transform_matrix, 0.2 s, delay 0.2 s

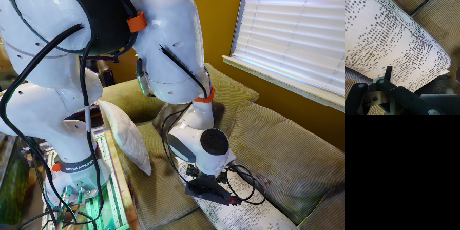R 399 -186 305, 22 23 -95, -73 68 -1, 88. Camera 100 -475 919, 37 72 -59, 89 -46 0
matrix: -0.646 -0.729 0.224 0.399 -0.692 0.684 0.231 -0.186 -0.322 -0.005 -0.947 0.305; gripper: 0.088

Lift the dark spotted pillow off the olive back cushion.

matrix: -0.695 -0.686 0.216 0.417 -0.630 0.726 0.277 -0.132 -0.347 0.057 -0.936 0.332
